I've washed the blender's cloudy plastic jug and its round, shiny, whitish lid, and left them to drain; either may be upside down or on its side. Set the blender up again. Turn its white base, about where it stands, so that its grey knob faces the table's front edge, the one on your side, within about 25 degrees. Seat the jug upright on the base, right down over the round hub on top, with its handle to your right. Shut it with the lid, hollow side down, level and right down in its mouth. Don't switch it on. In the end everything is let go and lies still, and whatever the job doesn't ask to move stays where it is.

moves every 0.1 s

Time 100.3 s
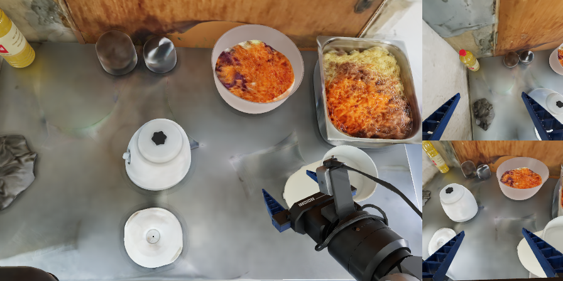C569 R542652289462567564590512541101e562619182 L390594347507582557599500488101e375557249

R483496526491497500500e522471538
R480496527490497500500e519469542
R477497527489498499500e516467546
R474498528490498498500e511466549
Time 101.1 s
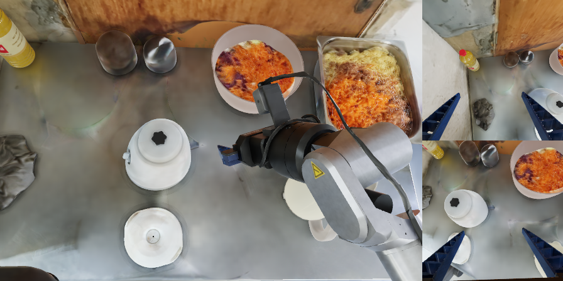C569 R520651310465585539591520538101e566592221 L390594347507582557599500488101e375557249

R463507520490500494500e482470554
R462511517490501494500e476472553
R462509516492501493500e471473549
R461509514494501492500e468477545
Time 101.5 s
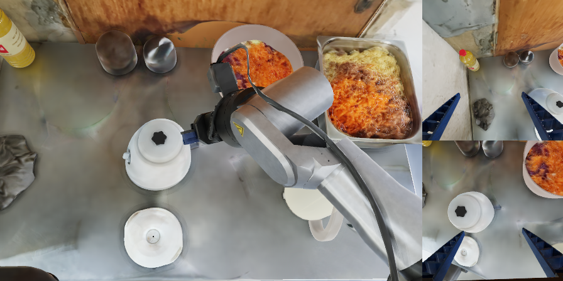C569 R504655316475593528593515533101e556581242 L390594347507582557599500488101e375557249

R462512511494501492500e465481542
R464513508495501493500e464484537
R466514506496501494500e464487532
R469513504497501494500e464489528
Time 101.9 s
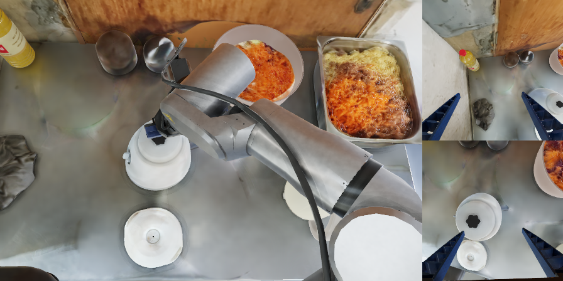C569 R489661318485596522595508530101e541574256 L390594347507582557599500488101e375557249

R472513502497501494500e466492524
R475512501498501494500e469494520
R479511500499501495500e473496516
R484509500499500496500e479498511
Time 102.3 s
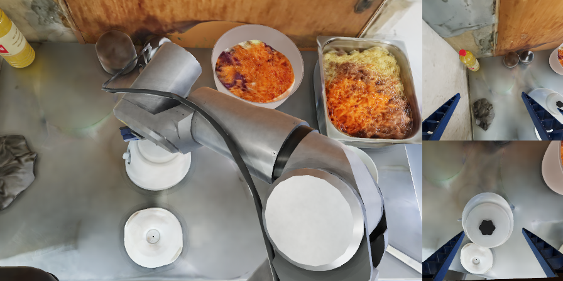C569 R479666318493598520596501528101e529572263 L390594347507582557599500488101e375557249

R489506500e484498508
R493503500e491499504
R497501500e496500502
hold
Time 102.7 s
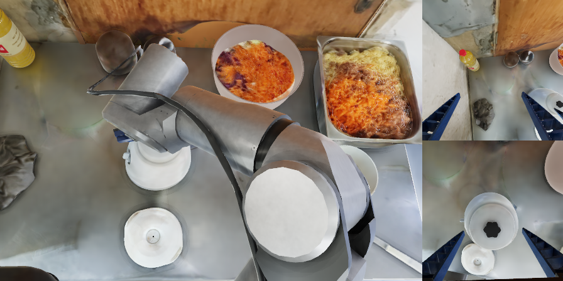C569 R477667318494598520596500528101e525572265 L390594347507582557599500488101e375557249

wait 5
R500501500
R500502500
R500504500
R501505499
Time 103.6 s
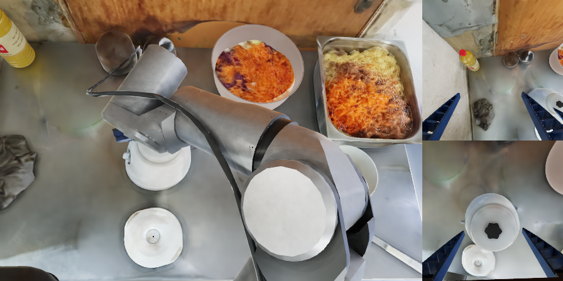C569 R477668318494598520596500528101e525572265 L390594347507582557599500488101e375557249

R501505499
R501505499
R501505499
R501506499
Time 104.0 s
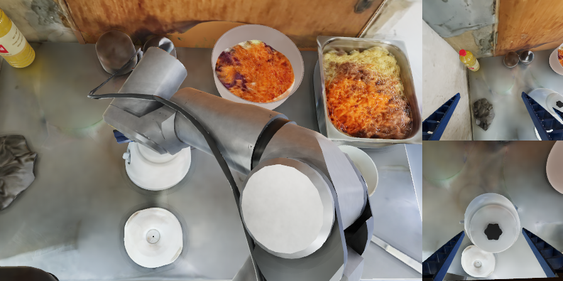C569 R477669318494598520596500528101e525572265 L390594347507582557599500488101e375557249

R501506499
R501505498
R501505498
R501505499
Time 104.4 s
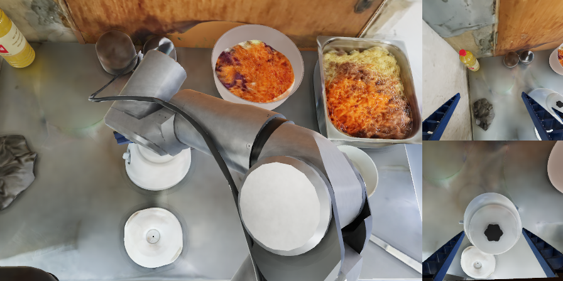C569 R477670318494598520596500528101e525572266 L390594347507582557599500488101e375557249

R501505499
R501505499
R501505499
R501506499
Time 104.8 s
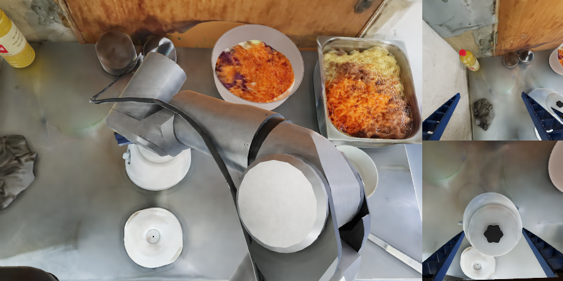C569 R477672318494598520596500528101e524573266 L390594347507582557599500488101e375557249

R501506498
R501505498
R501505499
R501505499
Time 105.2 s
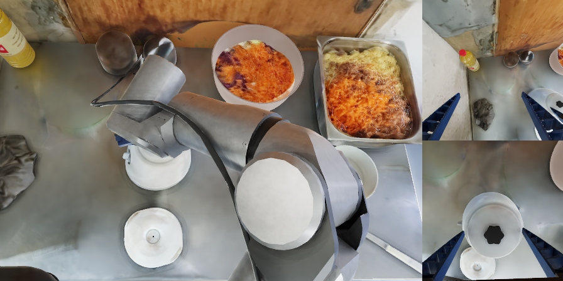C569 R476673318494598520596500528101e524573267 L390594347507582557599500488101e375557249

R501504499
R501504499
R501505499
R501506499
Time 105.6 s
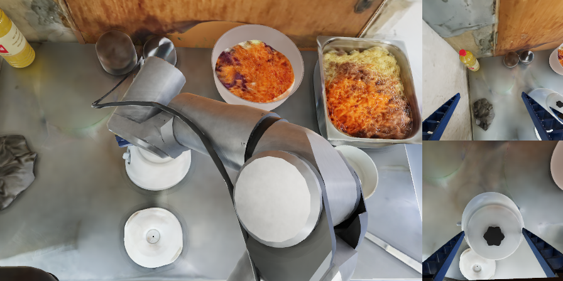C569 R476674318494598520596500528101e524574267 L390594347507582557599500488101e375557249

R501506499
R502505499
R501504498
R501504498
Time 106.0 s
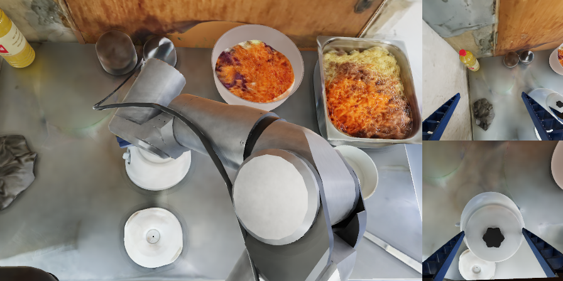C569 R477675318494598521596500528101e524574267 L390594347507582557599500488101e375557249

R501505498
R500506498
R500507498
R500500500
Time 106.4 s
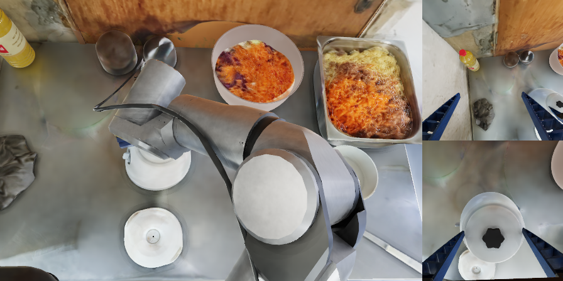C569 R477675318494598521596500528101e524574267 L390594347507582557599500488101e375557249

R500500500
hold
hold
hold
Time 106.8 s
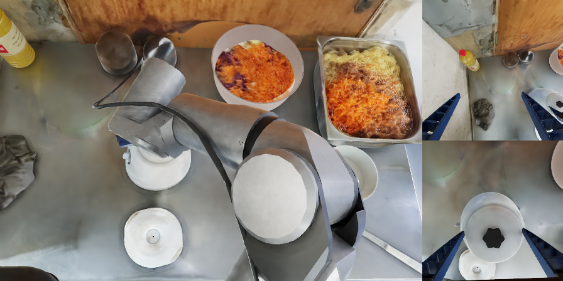C569 R477675318494598520596500528101e524574267 L390594347507582557599500488101e375557249

R500501499501500500460
R500501500501500500460
R500501499500500500460
R500501499500500500460
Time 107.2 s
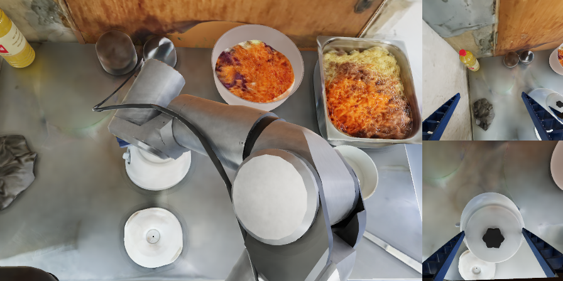C569 R477675318494598521596500528101e524574267 L390594347507582557599500488101e375557249

R500501499500500500460
R500499499
R500498499
R500498499500496500490
R500498500500491500490
R501499500500490500490
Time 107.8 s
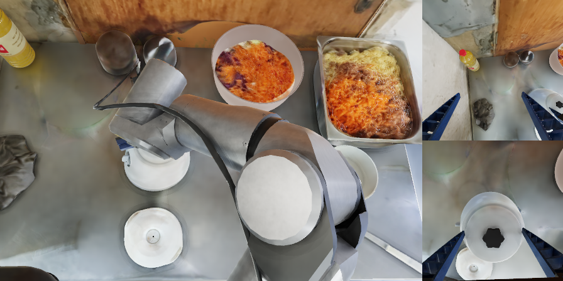C569 R476675317492598520593500536100e525574267 L390594347507582557599500488101e375557249

R502499501500491500490
R503499501500492500490
R503499502500492500490
R503499502501491500490
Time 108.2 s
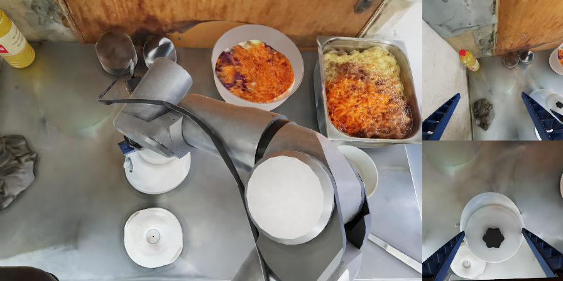C569 R476675317489598518587500549100e527576267 L390594347507582557599500488101e375557249

R502499503501491500490
R500499503501491500490
R499499502500491500490
R499499500500491501490
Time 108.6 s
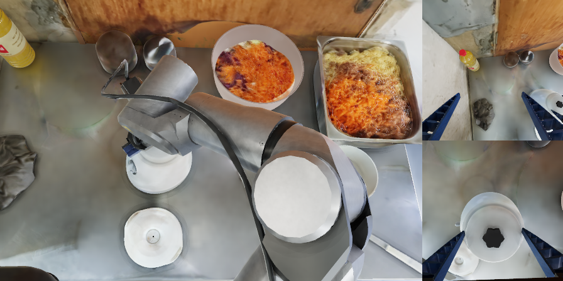C569 R476675318487598517579500561100e528577267 L390594347507582557599500488101e375557249

R500499500500491501490
R500499500500491500490
R500500500500491500490
R500500500500490500490
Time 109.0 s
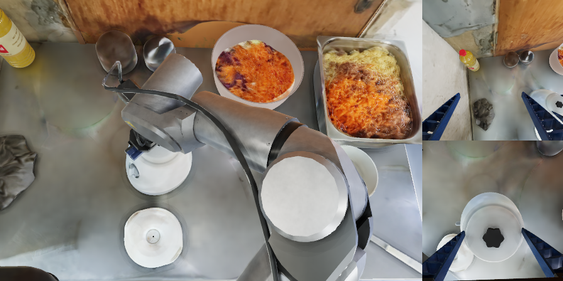C569 R476675317484598515569500572099e530579267 L390594347507582557599500488101e375557249

R502500500500491500490
R502500500500491500490
R501500500500491500490
R501500500500491500490
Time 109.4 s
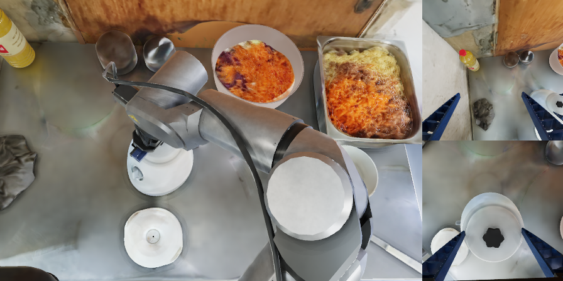C569 R476675318482598513559500581099e531580268 L390594347507582557599500488101e375557249

R501500499500491500490
R501501499500495500490
hold
hold
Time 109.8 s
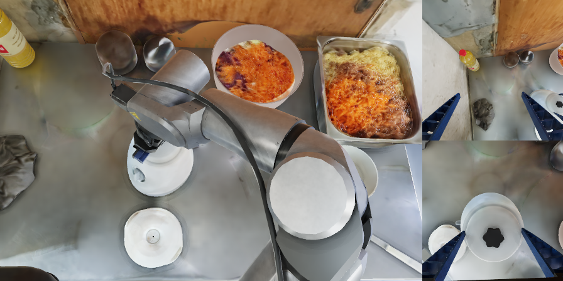C569 R475675317481598512554500584099e532581268 L390594347507582557599500488101e375557249

hold
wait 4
R501501500500500500514
hold
hold
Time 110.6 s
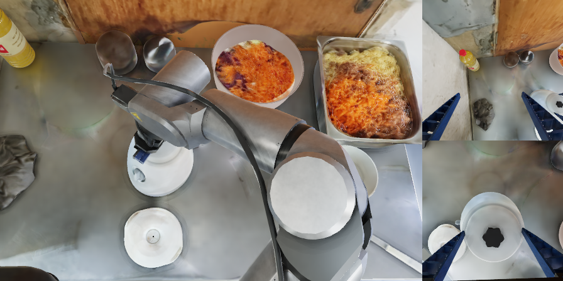C569 R476675317482598511553500585100e532581268 L390594347507582557599500488101e375557249

hold
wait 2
R500492500500506500500
R500485500500511500500
R500488501500515500500
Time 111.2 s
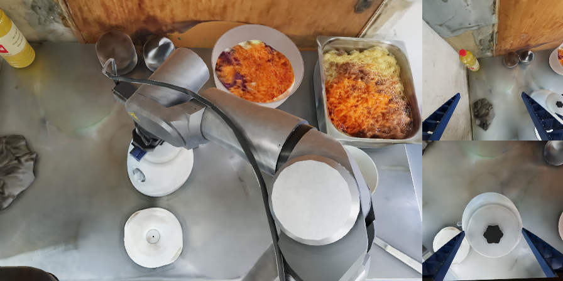C569 R476672317483598513563501578100e532579267 L390594347507582557599500488101e375557249

R500496501500518500500
R500499501501518499500
R499499500501517499500
R498499500500517500500
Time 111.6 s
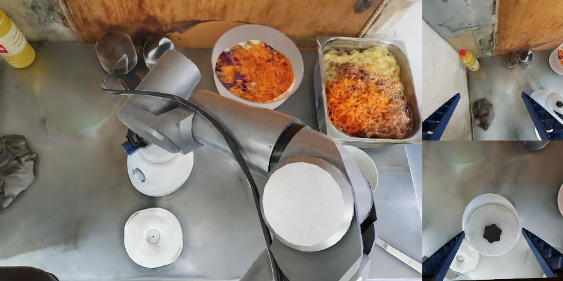C569 R476671318487598518582500557100e529576266 L390594347507582557599500488101e375557249

R499499500500518500500
R499499500500518500500
R499499500500517499500
R499500501500509499500
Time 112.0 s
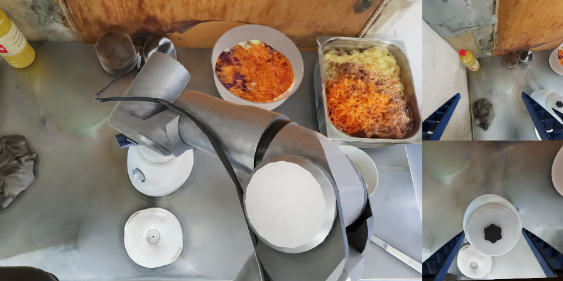C569 R477671318492598520594500534100e526574266 L390594347507582557599500488101e375557249

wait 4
R500501500
R500502500
R499503500
R500504500
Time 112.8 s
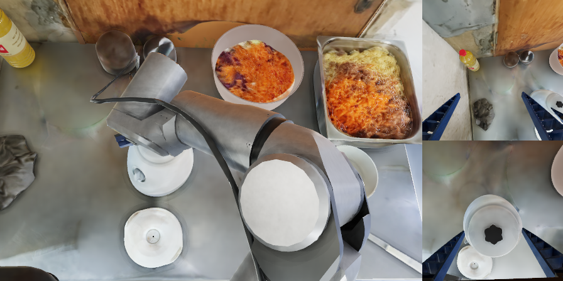C569 R476672318493598520594500534100e525573266 L390594347507582557599500488101e375557249

R500505500
R500505499
R500503499
R500503499
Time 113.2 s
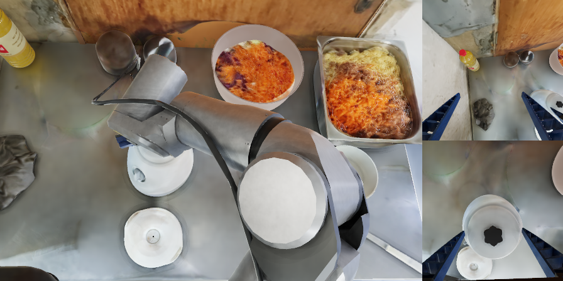C569 R476673318493598520594500534100e525574267 L390594347507582557599500488101e375557249

R500504499
R500505499
R500505499
R500504499
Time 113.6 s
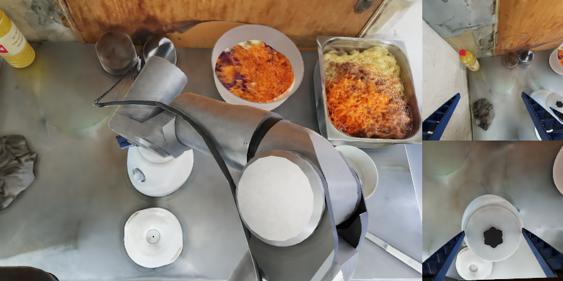C569 R476674318493598520594500534100e525574267 L390594347507582557599500488101e375557249

R500504499
R500504499
R500505499
R500505499
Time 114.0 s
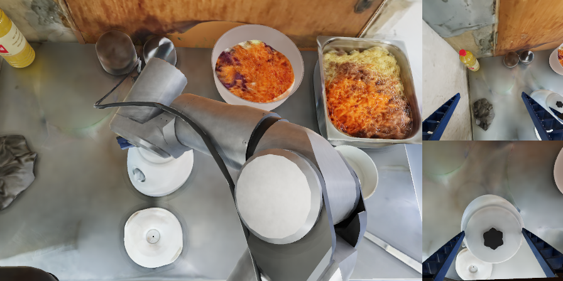C569 R476675318493598520594500534101e524575267 L390594347507582557599500488101e375557249

R500504499e504505502
R500505498e504505502
R500505498
R500500500500500500500
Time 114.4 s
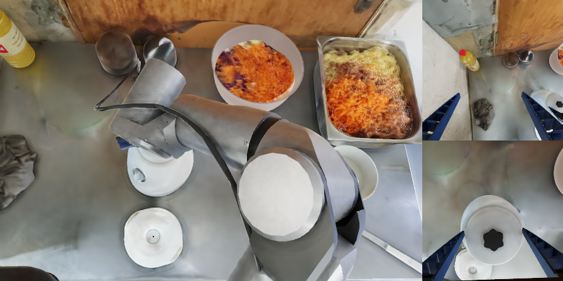C569 R476676318493598521594499534101e525576268 L390594347507582557599500488101e375557249

hold
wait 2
R500500500500500500460
R500500500500500500460
R500500500500500500460
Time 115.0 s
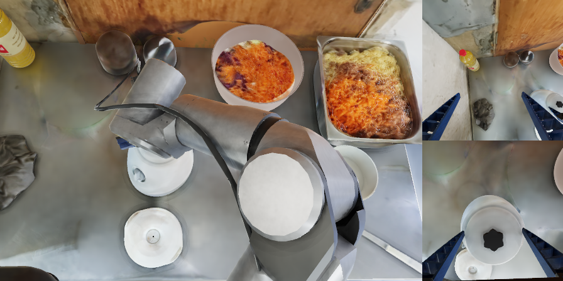C569 R476676318493598521594499534101e525576268 L390594347507582557599500488101e375557249

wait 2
R500499500
R500498500
R500498500500496500490
R500498500500492500490
R501498501500491500490
R500498501500490500490
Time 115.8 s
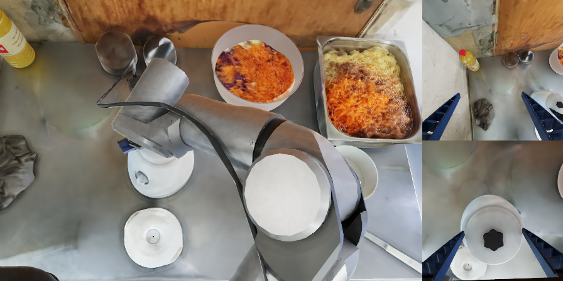C569 R476676318491598519589499545101e527577268 L390594347507582557599500488101e375557249

R499498502501490501490
R499498502501491501490
R499499501501491501490
R498499501500490501490
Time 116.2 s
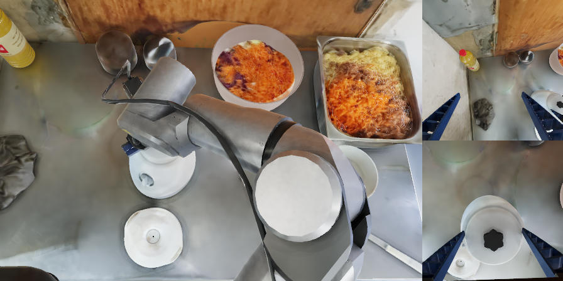C569 R476675318488598518582499558100e529578268 L390594347507582557599500488101e375557249

R498499501500490500490
R499499500500491500490
R499499500500490500490
R500500500500490500490
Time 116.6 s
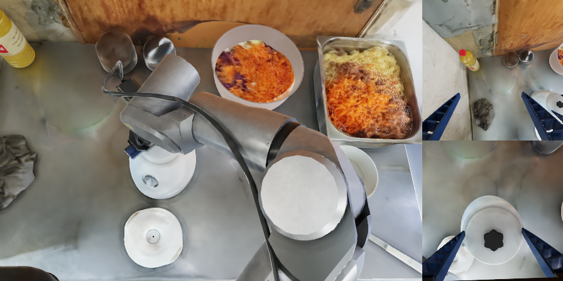C569 R476675318486598516572499569099e530579268 L390594347507582557599500488101e375557249

R500500500500491501490
R500500500500491501490
R499501500500490500490
R499501499500490500490
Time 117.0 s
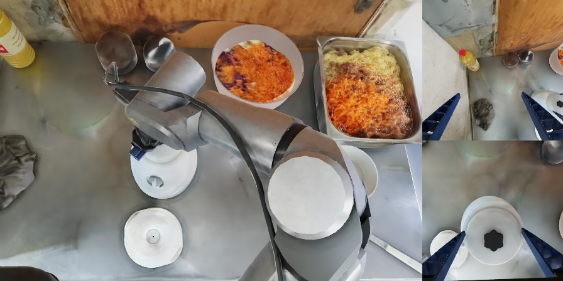C569 R476675318483598514561499579099e531581268 L390594347507582557599500488101e375557249

R499501498499490500490
R500501498499490500490
R500501499500495500490
R500502499
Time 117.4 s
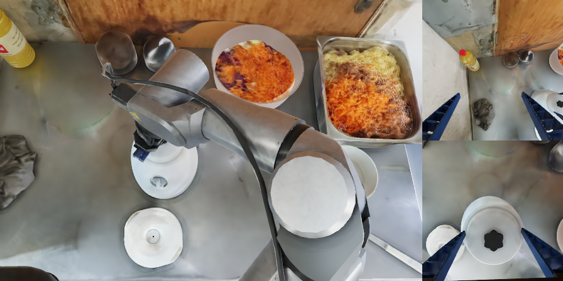C569 R476675318482598513553499585098e532582268 L390594347507582557599500488101e375557249

R500502499
R500501498
R500501498
R500502499
R500502499
R500502499
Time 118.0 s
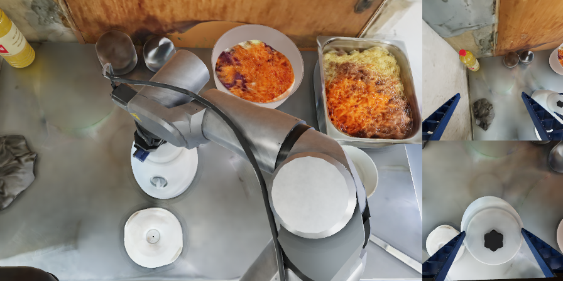C569 R476675318482597513553499585098e532582268 L390594347507582557599500488101e375557249

R500501499499500500514
R500501499
R500502499
hold
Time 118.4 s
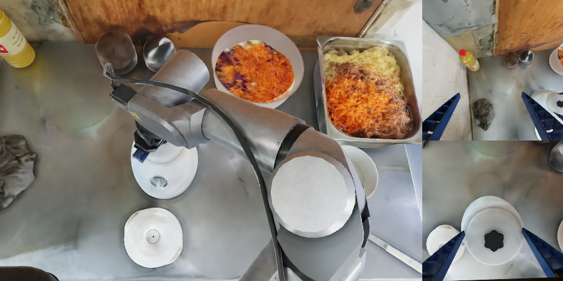C569 R476675318482598512553499585100e532582268 L390594347507582557599500488101e375557249

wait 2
R500482499
R500465499
R498471503
R499488505
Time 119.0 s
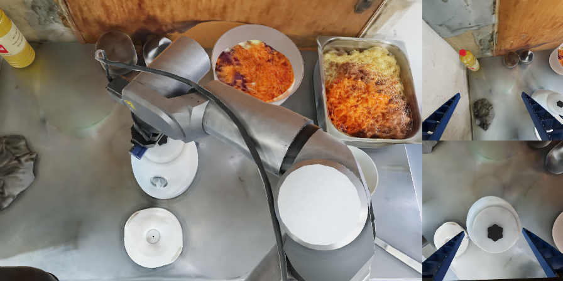C569 R476667317482598511553500585101e532579266 L390594347507582557599500488101e375557249

R500497502
R500497502
R500497502
R500497502
R500498501
hold
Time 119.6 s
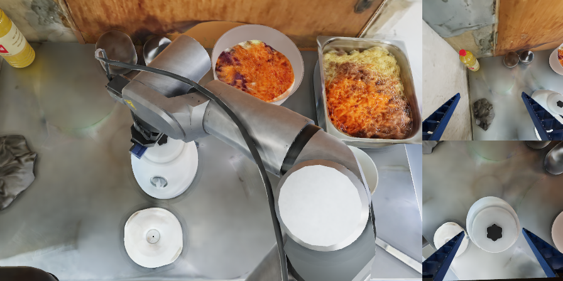C569 R476667318482598512553500585101e533579266 L390594347507582557599500488101e375557249

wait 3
R503500502501500500500e502500499
R511500508504501500500e507501495
R523500516507503501500e515502490
R535500521510506501500e522503485
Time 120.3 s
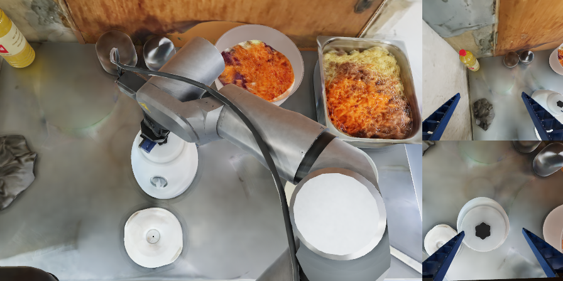C569 R482666323481596521555493583101e538580263 L390594347507582557599500488101e375557249

R546500524512506501500e527504479
R553500523514507501500e531506474
R561499521516507501500e534509468
R564499515516507501500e535512461
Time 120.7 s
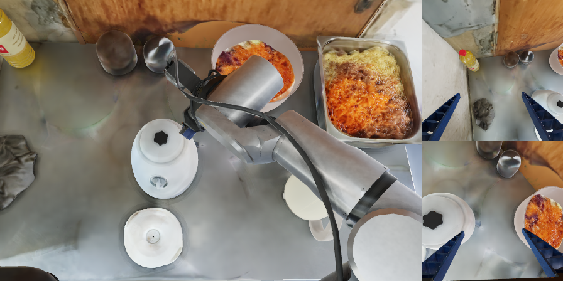C569 R504664335482588544563476574101e551583251 L390594347507582557599500488101e375557249

R566499508517507501500e534515456
R563499500518506502500e532517450
R558500491517504503500e528520445
R550500483517503503500e523523442
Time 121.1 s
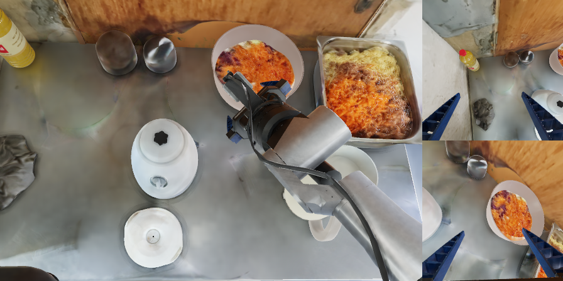C569 R529662336482571568568459561101e564590231 L390594347507582557599500488101e375557249

R542500476517502503500e517525439
R531501469517501504500e510527438
R517497469518500504500e504530439
R506494466517499505500e497529442
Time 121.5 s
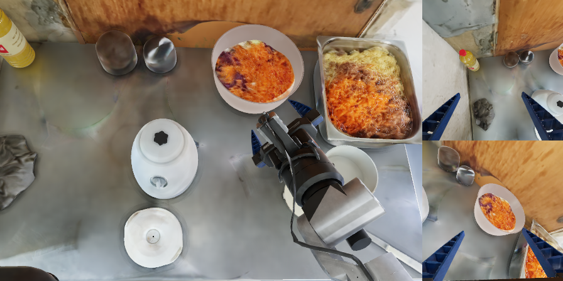C569 R540660325479549584570448548101e569601206 L390594347507582557599500488101e375557249

R497492465516497505500e491528444
R491491465515497505500e486528448
R486490467515498505500e482526453
R483488469514498505500e480525458
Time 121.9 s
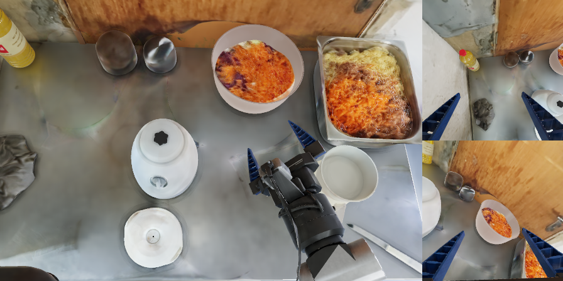C569 R536654312472527592572442539101e564612185 L390594347507582557599500488101e375557249

R481487473512497503500e479522465
R482488477511497502500e480518471
R484489482509498503500e483514478
R488492487506499502500e487510484
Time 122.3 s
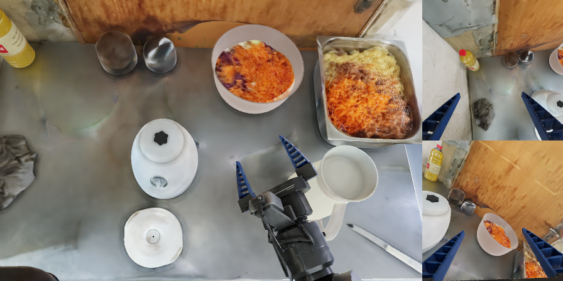C569 R529649303467511594572439533101e558619174 L390594347507582557599500488101e375557249

R493495492503499501500e492505491
R498499496e497501496
hold
hold
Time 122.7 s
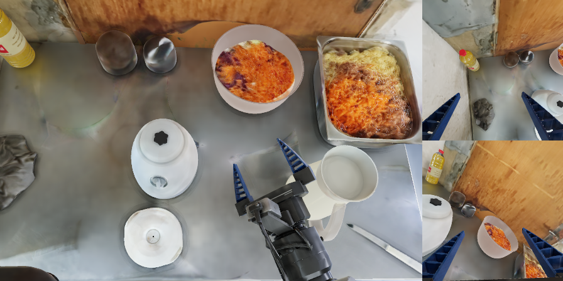C569 R528648301466510594573439532101e556620172 L390594347507582557599500488101e375557249

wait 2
R499503499499500501500e499501499
R497510496498499505500e501497501
R494518491496497509500e504491504
R494528486492496513500e507485506
